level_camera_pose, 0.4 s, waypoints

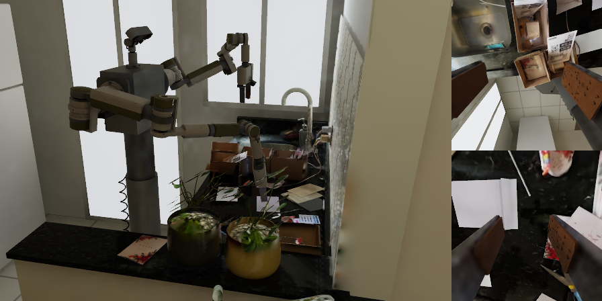R 162 775 1573, 18 98 12, -6 13 -99, 49. L 100 474 2082, 1 100 2, -35 2 -94, 84. Camera 872, 0 34 94, 100 0 0
R540694643518598512494513401049 L525619771501600502465502406084

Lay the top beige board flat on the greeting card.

R526672631518593531495532406050
